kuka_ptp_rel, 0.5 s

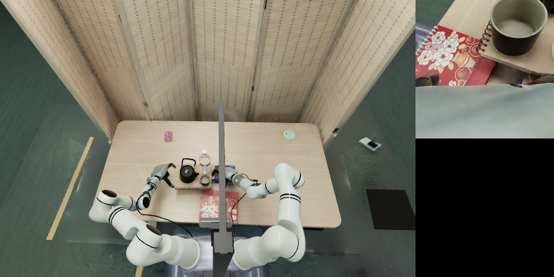R joints 72 -90 0 -86 -33 39 -8, 390 -15 91, -34 61 -71, 91 40 -10, 104, tips -17 62 144, -22 154 144, -29 68 88, -42 76 74, -56 79 64. L joints -38 -80 -9 -84 52 44 3, 430 232 84, 1 -58 -81, 100 3 -1, 105, tips -12 63 143, -2 158 145, 13 72 90, 29 80 81, 45 84 69. Camera -154 9 1348, 56 2 -83, 2 -100 -2

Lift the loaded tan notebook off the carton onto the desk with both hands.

R: PTP_REL {A1 15.29, A2 -10.26, A3 2.38, A4 1.05, A5 16.26, A6 5.75, A7 -7.17}
L: PTP_REL {A1 14.39, A2 7.38, A3 4.31, A4 3.22, A5 21.58, A6 4.47, A7 -19.41}
